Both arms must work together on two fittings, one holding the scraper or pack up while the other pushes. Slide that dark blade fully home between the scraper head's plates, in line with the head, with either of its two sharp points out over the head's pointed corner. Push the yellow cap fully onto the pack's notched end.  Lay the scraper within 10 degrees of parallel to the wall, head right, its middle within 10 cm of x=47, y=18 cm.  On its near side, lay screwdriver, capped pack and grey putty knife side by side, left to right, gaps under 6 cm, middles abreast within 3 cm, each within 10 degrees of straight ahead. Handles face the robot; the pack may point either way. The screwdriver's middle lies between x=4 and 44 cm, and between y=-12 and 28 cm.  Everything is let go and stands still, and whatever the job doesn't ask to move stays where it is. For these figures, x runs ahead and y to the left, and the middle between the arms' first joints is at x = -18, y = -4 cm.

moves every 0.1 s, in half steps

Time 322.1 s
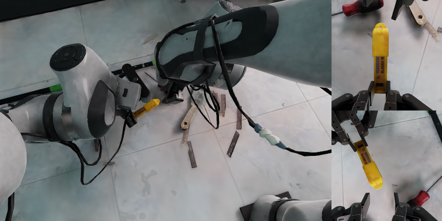C567 R491666332460591491492506600044e565531261 L465670314516599505557495418023e438532220

R526530531499546470505 L503514476493454517490
R523534533496546472505 L501514477493452517490
R520538536496546474506 L501514475491452516490
R517540541495546475500 L501516475491452516490
R511538545497546476500 L503516476491452514490
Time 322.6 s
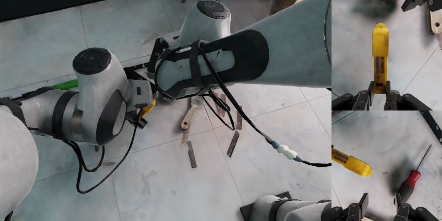C567 R495669337476597499523507597050e564532263 L467672310506600503581497442023e439532220

R508538549496544478500 L503518478494452513490
R506538548496544478500 L504518480499452510490
R506538546495544477500 L503520482504452508490
R507538544493544475500 L504522480508452507490
R507538544493544475500 L504522480511452504490
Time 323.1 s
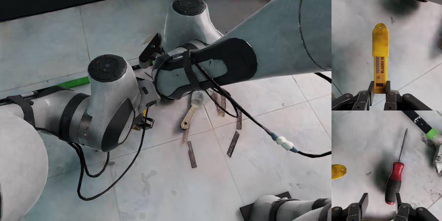C567 R496673344490600501551504586050e561535270 L469674307501600503596500473023e441532220

R506534540495538477500 L505522478513452504490
R506532535495530482500 L505520478514452502490
R507528525498518487500 L505516477516452503490
R509524518499510491500 L507512477516452503490
R511520512500504494500 L508512475515454500490
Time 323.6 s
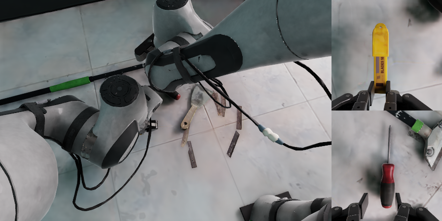C567 R495675347498600500564502576050e558538274 L470678304496599510600503507023e442532219

R512516508 L510514476515458500490
R512516508 L508524475513466500490
R510516507 L505534477511474499490
R508514507 L505542478506486500490
R505512506 L503546484504494499490
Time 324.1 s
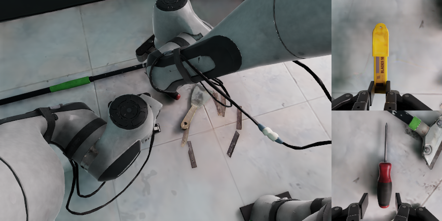C567 R496677348500600500565500576050e557539275 L471681300494599515596502529023e443532219

R501506503 L504548489
L504544493
L504540495
L504536495
L504534495
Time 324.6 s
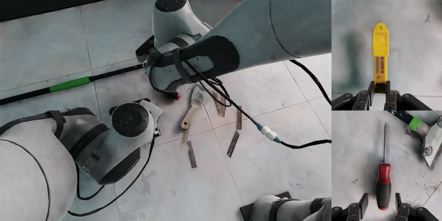C567 R496677349500600500565500576050e557540276 L471686299494599515595501530023e445533222

L506532495
L506530495
L506526495
L503520497
L503516499
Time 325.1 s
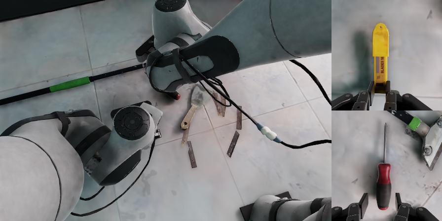C567 R496677349500600500565500576050e557540276 L472689298494599515595502530023e446534224

L503514499
L503514499
L504514499
L503512499
L503510497
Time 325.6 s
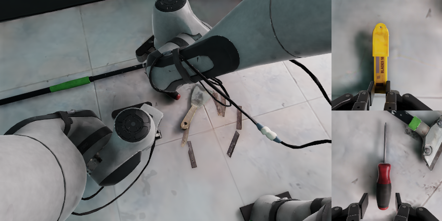C567 R496677349500600500565500576050e557540276 L472690298494598516596502529023e447535225

L501506498
hold
hold
L499496502
L499496502
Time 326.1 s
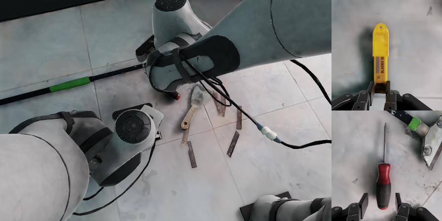C567 R496677349500600500565500576050e557539276 L472691298494598516596502528023e448535226

L499496502
L499496502
L499496502
L499496502
L499496502
R501506498
R501510498 L499498502
R500522500500502500500 L499500502
R499532504
R498544506502504501500 L500502500500500500515
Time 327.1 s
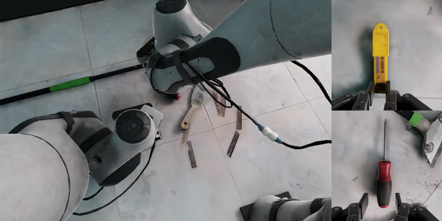C567 R497678347501600499565500576050e557540276 L472691298494598516596502528023e448535226

R494554511501504503500 L500502500500500500515
R492562512 L500502500500500500516
R490564512 L500500500500500500507
R489560513 L500498500
R489552513 L500494500
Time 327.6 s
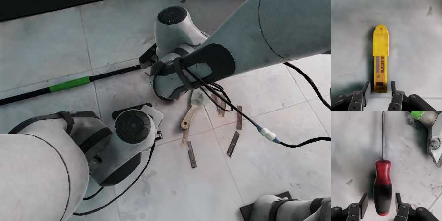C567 R498686347501600499567500575050e556542280 L472691298494598516596502528038e447535225

R488540513 L500464500
R487530515 L500436500
R487522515 L487412496
R488518517 L474398490497502501500
R488518517502502501493 L450412480496504499500
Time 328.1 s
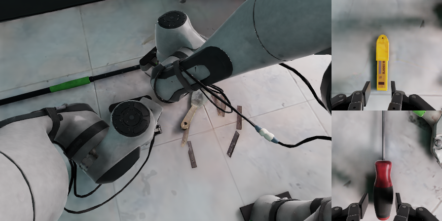C567 R498688347501600499567500574050e555543281 L471680300493598518596502529038e442532218

R488518517502502501493 L425432470494506498500
R488518517502500501493 L417456463495506496500
R487518515 L410472459495506496500
R490514512 L408478459495506496500
R493508508 L408480460494506498500
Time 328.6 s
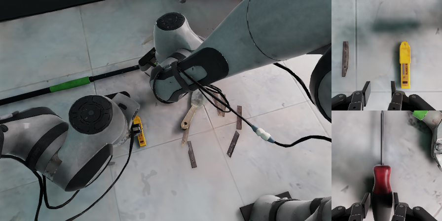C567 R497690348500600500567500574043e554545283 L456672298493598517597502526038e432528207

R496502505 L429484465494506498500
R499498502500500500493 L429482467496506499500
R503496499500500500493 L424480468497508497500
R503496497500500500493 L412478466497510497500
R503496497 L427482471496508499500
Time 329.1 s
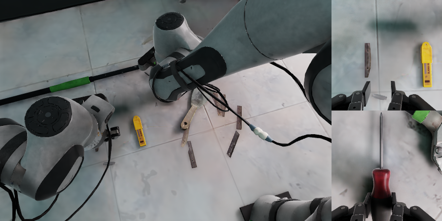C567 R496691349500600500567500574037e553546284 L441670295495599516597502524038e426527200

R503496497500500500481 L425480470496508499500
R503496497500500500481 L424478470498508499500
R503496497500500500481 L413478469498510499500
R503496497 L429480471498508499500
R503496497 L427480471499508497500
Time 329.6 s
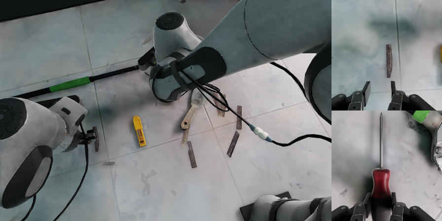C567 R496691349500600500567500574036e553546284 L427667292495599515598501521038e421527193

R503496497 L425478470499508497500
R503496497 L413478469499510497500
R503496497 L431480474498508499500
R503494497 L429480473498508499500
R503492497 L427478473498508499500
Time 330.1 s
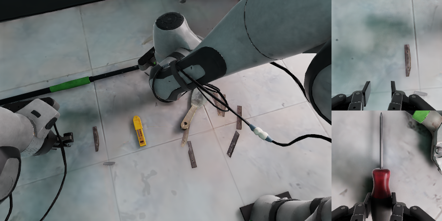C567 R496691349500600500567500574036e553546283 L413664289496599515598501519038e418528186

R503488497 L417478472498510499500
R504490495 L430480476498508499500
R502472494 L425476478498508499500
R502456492 L420474481498508499500
R501440490 L409472482498510499500e480510462
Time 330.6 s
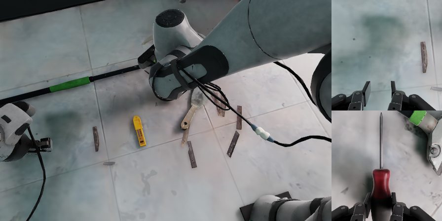C567 R496687350501600501567499574036e554544282 L399662285498599514599500516038e416529181

R500446487 L425476485498508499500e482510469
R480452462497508501490 L431476487498508499500
R465460439497516503490 L439476487498508499500
R465474439495516503490 L454478492500508500500
R456484427495516503490 L468482494499506502500
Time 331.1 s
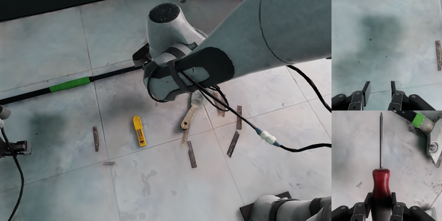C567 R493680345501600502571498571036e555540275 L387659283498599514599500514038e413530177

R451492422495520503490 L482486497499506502500
R445498416495522503490 L490488497497506501500
R455498431497518503490 L492488498
R451498430497518503490 L492488498
R449496429497520503490 L492488498
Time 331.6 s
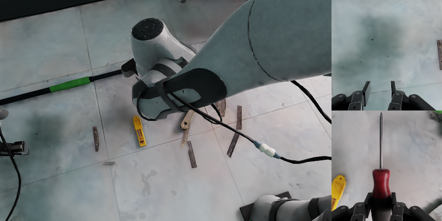C567 R485680332502600501578498563036e552538271 L386659283498599514599500513038e413530177

R443496421499524504490 L494490498
R451496434499518504490 L498492499
R450496432498520506490 L501494498
R449496429498520506490
R442498423498524506490
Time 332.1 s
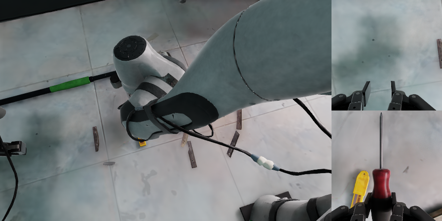C567 R476680320502600501585498553036e550538267 L385658283498599513599500511038e413530176

R453498437499518504490
R450498432497518503490
R448496431497520503490 L503504499
R442498423497524503490 L503504499
R453498437497518503490 L503504499
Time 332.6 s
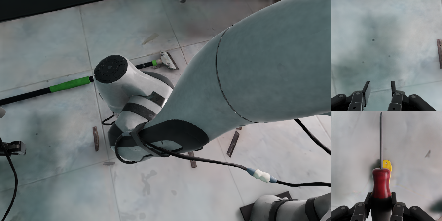C567 R468680308502600501591498542036e547538264 L385657283498599513599501511038e413530176

R450500434497518503490 L503504499
R449502436497520503490 L503504499
R449504436497520503490 L503504499
R452506445497516503490 L502504501
R460518460497512503490
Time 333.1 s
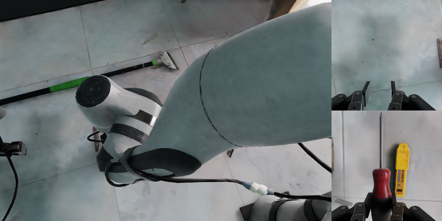C567 R461680296502600501594498533036e544538261 L385658282498599513599500511038e413530176

R466528475497508503490 Le492502498
R472536483497508503490 Le492502498
R474540488497506503490
R476538490
R478534495
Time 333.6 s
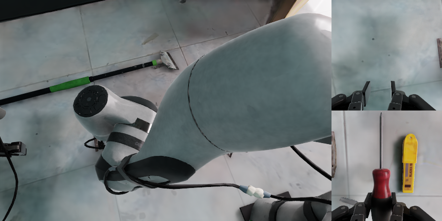C567 R459683293501600500596499529036e542539262 L385658282499599513599500511038e413530176

R481532500
R482532505 L499498504
R482532505 L499496504
R482530505 L497496503
R482524505 L497494503
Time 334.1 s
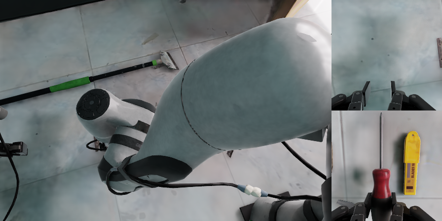C567 R459686292501600500596499529036e540540263 L386658282498599513599500511038e412531176

R482518505 L497494503
R480514504 L497496501
R480514504
R480514504
R482512505
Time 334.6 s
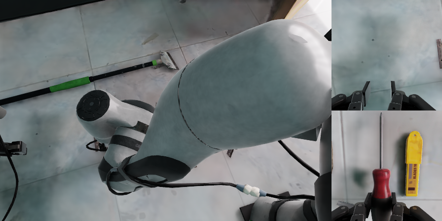C567 R458687292500600500596500529036e539541264 L385658283498599514599500511038e412531176

R486510504
R491506503
R495502503
hold
R502496501
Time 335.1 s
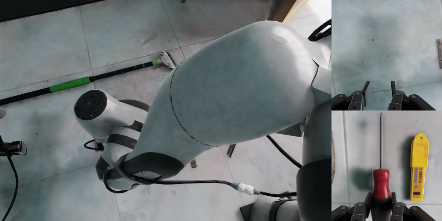C567 R456689293500600499596500529036e537543265 L385658283498599514599500511038e412531176

R504496499
R504496499
R504496499
R504496499
R504496499
R504496499
R504496499
R504498499
R504498499
R504500499
R504500499
R504502499500500500514
R505502497500500500505
R505502497500500500518
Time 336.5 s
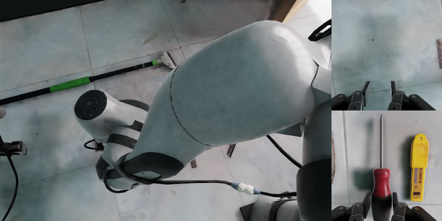C567 R456689293500600500596500529043e537543265 L385658283498599514599500511038e412531176

R505502497500500500513
R505500497500500500509
R505500497500500500506
R504478499
R503456499
